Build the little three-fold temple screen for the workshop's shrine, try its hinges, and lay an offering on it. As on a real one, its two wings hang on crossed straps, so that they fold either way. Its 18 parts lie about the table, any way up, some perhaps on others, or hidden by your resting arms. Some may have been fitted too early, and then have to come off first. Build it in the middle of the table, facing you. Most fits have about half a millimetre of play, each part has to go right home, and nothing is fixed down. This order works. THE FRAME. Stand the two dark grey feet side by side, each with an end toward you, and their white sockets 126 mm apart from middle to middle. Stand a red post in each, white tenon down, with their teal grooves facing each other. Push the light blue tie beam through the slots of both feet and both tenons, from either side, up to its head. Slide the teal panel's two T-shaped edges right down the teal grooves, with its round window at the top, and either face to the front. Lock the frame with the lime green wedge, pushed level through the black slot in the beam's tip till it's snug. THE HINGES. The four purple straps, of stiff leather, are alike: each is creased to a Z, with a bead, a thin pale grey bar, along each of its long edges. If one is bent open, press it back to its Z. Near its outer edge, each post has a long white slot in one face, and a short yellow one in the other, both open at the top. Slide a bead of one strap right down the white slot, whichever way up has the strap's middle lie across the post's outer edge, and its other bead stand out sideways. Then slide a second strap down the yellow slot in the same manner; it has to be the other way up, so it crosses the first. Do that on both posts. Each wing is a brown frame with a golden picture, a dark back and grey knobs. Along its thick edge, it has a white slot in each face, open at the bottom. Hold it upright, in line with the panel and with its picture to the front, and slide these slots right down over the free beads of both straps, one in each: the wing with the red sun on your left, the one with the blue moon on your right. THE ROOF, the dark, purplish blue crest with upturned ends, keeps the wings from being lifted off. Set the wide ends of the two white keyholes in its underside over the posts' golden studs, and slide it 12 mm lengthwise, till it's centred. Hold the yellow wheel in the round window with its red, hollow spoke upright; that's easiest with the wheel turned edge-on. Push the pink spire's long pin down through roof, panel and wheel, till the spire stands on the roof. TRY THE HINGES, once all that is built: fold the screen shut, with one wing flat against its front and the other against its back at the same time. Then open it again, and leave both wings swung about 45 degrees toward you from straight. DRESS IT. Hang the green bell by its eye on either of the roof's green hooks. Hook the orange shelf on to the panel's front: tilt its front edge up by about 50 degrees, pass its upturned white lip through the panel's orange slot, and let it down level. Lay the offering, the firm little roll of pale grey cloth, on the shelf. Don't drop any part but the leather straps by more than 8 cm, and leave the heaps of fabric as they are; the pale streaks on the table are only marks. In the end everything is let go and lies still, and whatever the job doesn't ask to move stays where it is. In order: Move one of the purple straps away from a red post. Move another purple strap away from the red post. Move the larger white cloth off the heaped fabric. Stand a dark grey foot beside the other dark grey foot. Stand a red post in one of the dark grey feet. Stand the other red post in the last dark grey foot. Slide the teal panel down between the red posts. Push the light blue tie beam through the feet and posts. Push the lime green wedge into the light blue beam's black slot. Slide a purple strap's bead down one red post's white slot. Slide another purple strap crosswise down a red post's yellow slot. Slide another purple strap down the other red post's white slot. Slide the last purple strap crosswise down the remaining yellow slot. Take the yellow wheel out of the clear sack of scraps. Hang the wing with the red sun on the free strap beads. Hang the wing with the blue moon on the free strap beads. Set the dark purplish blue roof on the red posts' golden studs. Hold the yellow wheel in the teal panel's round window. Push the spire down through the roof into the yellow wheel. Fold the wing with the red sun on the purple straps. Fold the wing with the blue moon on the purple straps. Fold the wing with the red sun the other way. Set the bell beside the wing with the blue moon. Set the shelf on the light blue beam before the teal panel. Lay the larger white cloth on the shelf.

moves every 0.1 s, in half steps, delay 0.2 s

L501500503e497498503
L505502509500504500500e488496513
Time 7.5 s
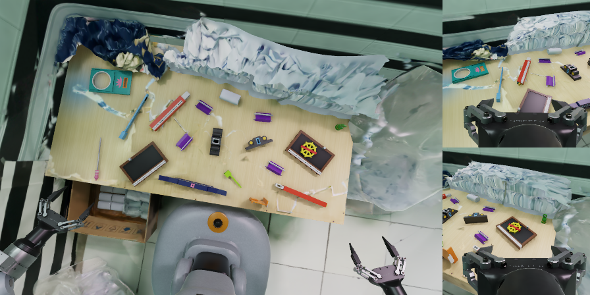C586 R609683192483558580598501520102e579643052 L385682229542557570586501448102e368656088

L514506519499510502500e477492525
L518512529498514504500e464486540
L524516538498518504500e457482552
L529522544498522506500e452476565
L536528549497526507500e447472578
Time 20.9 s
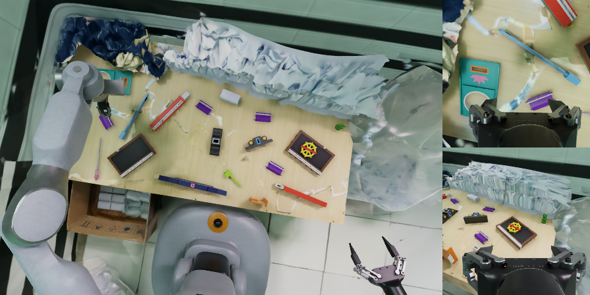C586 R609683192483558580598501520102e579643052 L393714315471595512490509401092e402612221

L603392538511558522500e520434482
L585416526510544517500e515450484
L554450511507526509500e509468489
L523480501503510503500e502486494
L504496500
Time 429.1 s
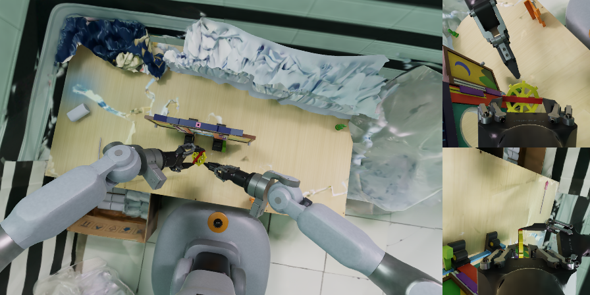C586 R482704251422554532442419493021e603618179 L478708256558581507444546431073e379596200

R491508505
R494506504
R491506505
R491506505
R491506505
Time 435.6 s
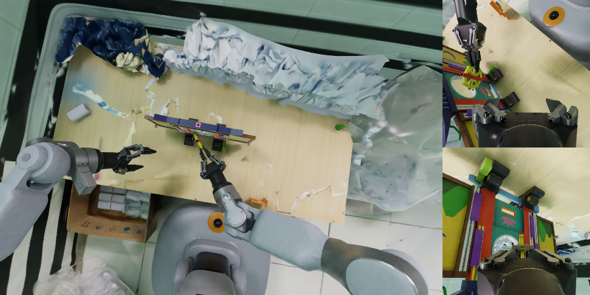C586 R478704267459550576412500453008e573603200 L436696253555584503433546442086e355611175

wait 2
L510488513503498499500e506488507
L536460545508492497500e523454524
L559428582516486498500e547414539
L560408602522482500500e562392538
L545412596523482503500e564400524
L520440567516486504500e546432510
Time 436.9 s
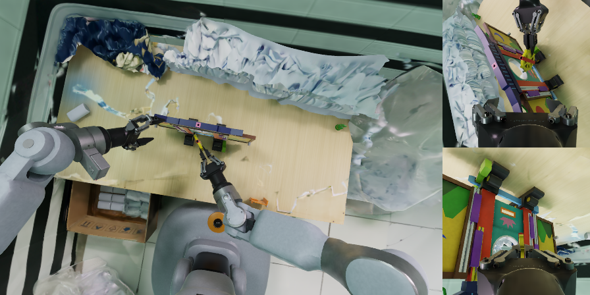C586 R478704266459550576412500453008e574604200 L451675277554580525442557442086e368589182

R499500502
R499500502498500499493
R502498512e519516495
R504496523e524522495
R504498517
R501498513
R502500516
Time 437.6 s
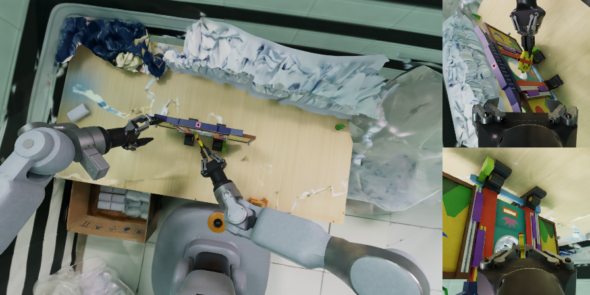C586 R478704269459551576412499453008e576606199 L450675277554580525442557442086e368589181

R503500519
R503500510
R501500507e510510497
R503500510e510512497
R504500512
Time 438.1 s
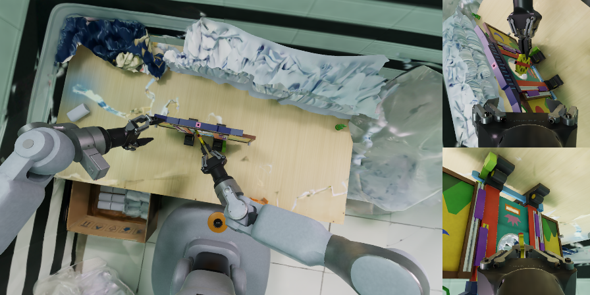C586 R479704271459551576412500452008e576606199 L450675277554580525442557442086e368589181

R501498513
R502500512
R501500507
hold
hold
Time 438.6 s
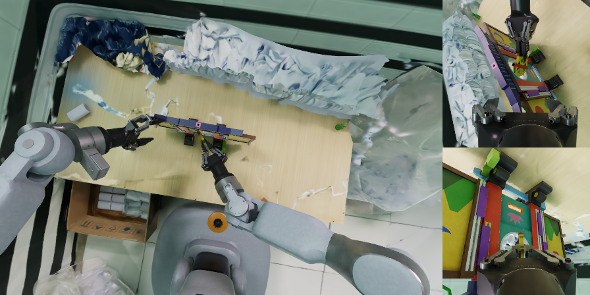C586 R479704274459551576412499453008e577608199 L450675277554580525442557442086e368589181

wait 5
R500500504
R501500509
R503500510
R501500509
R501500509
R501498509
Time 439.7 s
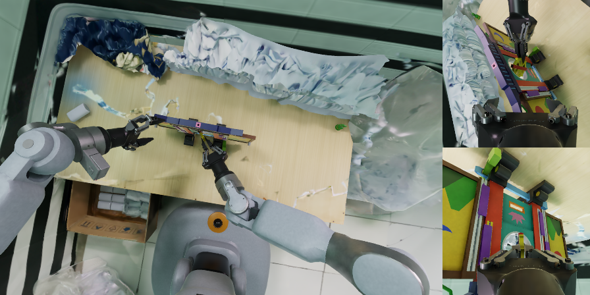C586 R480704275459551576412499453008e578608199 L450675277554580525442557442086e368589181

R501500507e507510499
R501500509e507510499
R503500510
R503498510
R502498505
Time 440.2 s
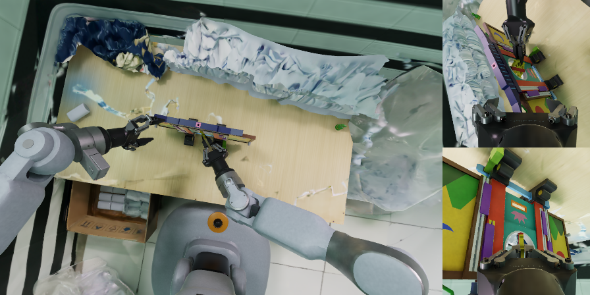C586 R480704277459551576412499453008e578609199 L450675277554580525442557442086e368589181

hold
hold
hold
L510480508502498494500e510480496
L521442522509492484500e532446485
L517430528510490485500e536436480
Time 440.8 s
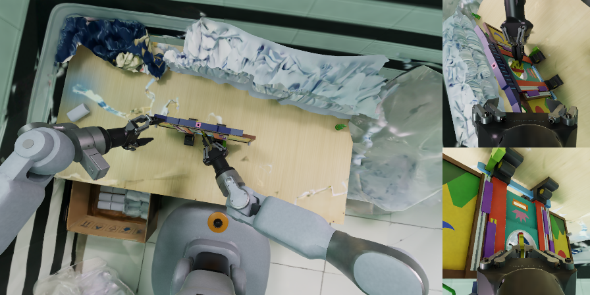C586 R480704278459551576412499453008e578609199 L451674277555579526444558441086e369588181

L500464515504494495500e521466487
L496494505
hold
hold
hold
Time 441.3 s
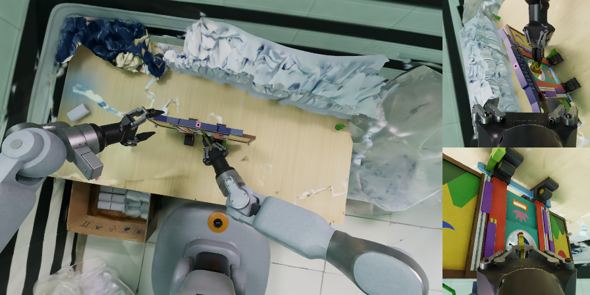C586 R480704278459551576412499453008e578609199 L454665281559574532451564442086e372580178

L495500502501498498500e497502497
L483504506497488492500e493502491
L463510511492474484500e488504482
L441518517488462478500e482504475
L418528521485450472500e478506469
L395538520482440469500e475510462
L369554514479432468500e472514458
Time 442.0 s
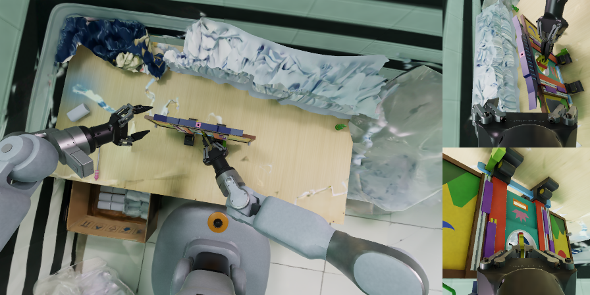C586 R480704278459551576412499453008e578609199 L443667285561566543480565427086e369581174

L349570505477426467500e470516457
L334590489474420468500e470520457
L324610465470416468500e470524457
L327628438466418471500e471526460
L338644410463420474500e472528463
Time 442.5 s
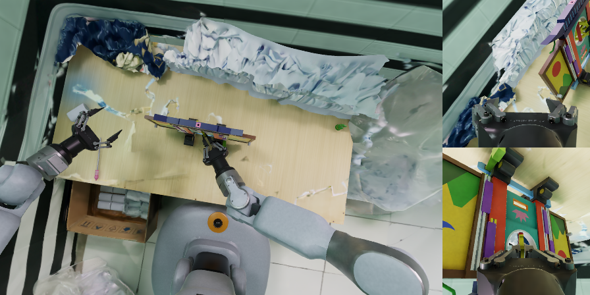C586 R480704278459551576412499453008e578609199 L403685287540562567554543428086e362586164

L358650386462426476500e475530466
L386648367462432478500e478528469
L411638358462440482500e481526473
L440620361465450486500e483524478
L463596379470460488500e488520482
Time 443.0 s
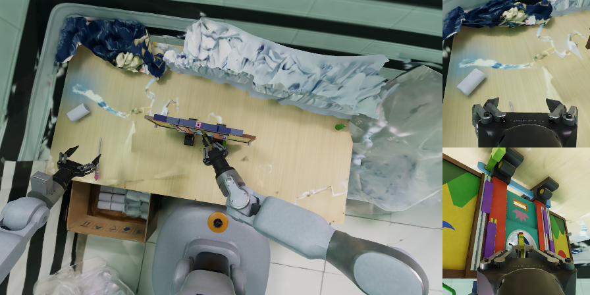C586 R480704278459551576412499453008e578609199 L367722259510579560596509472086e356592156

L482570406478472491500e490516487
L493540443487484495500e494510493
L500516478494494498500e497504497
L502502496
hold
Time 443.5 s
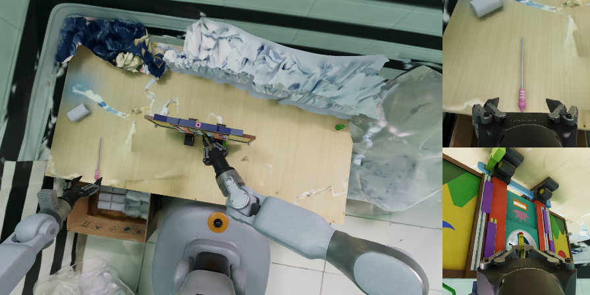C586 R480704278459551576412499453008e578609199 L361738239503588547600499494086e354596153

hold
hold
L502506505501500498460
L501514509501500498460
L500510506500500500460
L499504502499500502471
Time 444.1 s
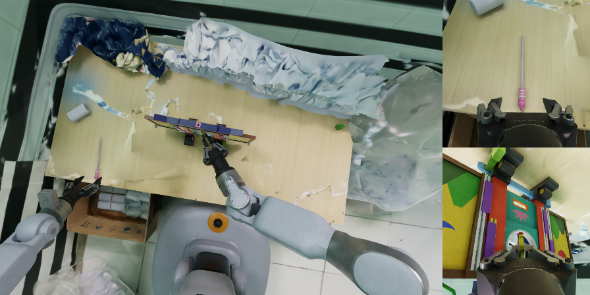C586 R480704278459551576412499453008e578609199 L361739240504588547600498494056e354597153

L500510506500500500483
L503518510500502500493
L501520509
L498510506
L498508504
